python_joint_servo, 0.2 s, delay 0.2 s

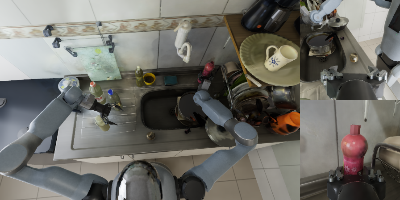R joints -142 -33 87 80 110 14 40, 750 -517 280, 88 -40 -27, -41 -91 1, 65. L joints 100 37 -65 -94 -77 -6 78, 385 129 372, -25 -72 -64, -94 33 0, 95. Camera 70 -37 1266, 43 -2 -90, -7 -100 -1
right.servo_j([-2.471, -0.570, 1.525, 1.394, 1.912, 0.242, 0.706])
right.gripper.move(0.065)
left.servo_j([1.753, 0.650, -1.142, -1.635, -1.337, -0.106, 1.357])
left.gripper.move(0.095)

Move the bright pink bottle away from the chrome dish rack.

right.servo_j([-2.471, -0.570, 1.525, 1.393, 1.912, 0.247, 0.705])
right.gripper.move(0.041)
left.gripper.move(0.096)
